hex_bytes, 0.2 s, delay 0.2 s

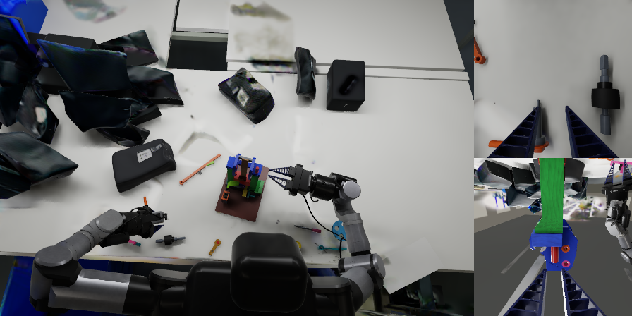R 146 1037 360, -96 0 27, -27 1 -96, 22. L -293 1235 219, 49 84 23, 19 15 -97, 37. Camera 1298, 2 93 38, 100 -2 0

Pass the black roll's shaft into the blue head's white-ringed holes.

800800800800800800C9375D92E7B37E07ED83CA61
